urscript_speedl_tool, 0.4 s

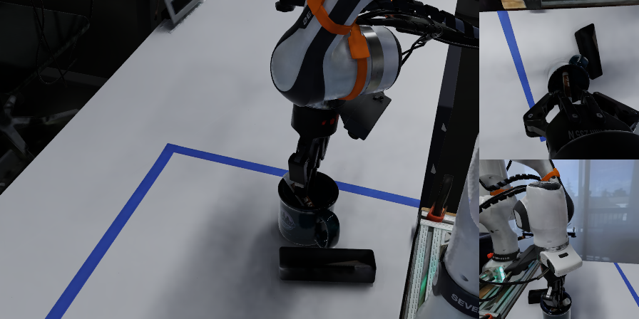R 111 732 820, -7 99 -11, -44 -13 -89, 34. Camera 828, 0 64 77, 100 0 0

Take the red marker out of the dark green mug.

speedl(in_tool([0.001, 0.001, 0.012, 0.00, 0.00, 0.00]), a=5)
rq_move(156)
